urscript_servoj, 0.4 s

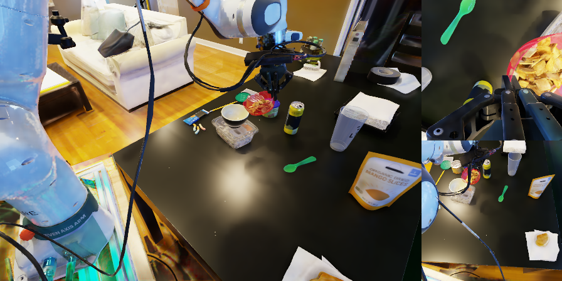R joints 11 27 -4 -99 -12 130 -19, 686 53 236, 10 -17 -98, -54 82 -20, 3. Camera 158 -401 612, 38 65 -65, 85 -52 -3
servoj([0.1933, 0.4704, -0.0726, -1.7210, -0.2025, 2.2669, -0.3253])
rq_move(246)

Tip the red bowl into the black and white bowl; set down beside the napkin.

servoj([0.2913, 0.4165, -0.1263, -1.8115, -0.3920, 2.3300, -0.1410])
rq_move(255)
